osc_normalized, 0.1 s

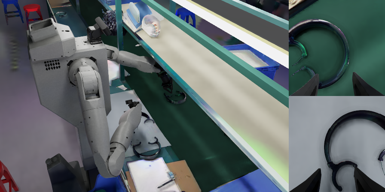R 284 -13 100, 4 58 -82, 100 -4 1, 48. L 691 200 98, 39 -26 -88, -56 -83 0, 48. Camera -184 -1433 1304, 31 77 -56, 93 -37 0

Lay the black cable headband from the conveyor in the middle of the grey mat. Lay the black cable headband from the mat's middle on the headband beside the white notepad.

[-0.039, 0.046, -0.058, 0.002, 0.004, 0.003, -0.05, 0.009, -0.037, -0.069, 0.001, -0.012, -0.014, -0.07]
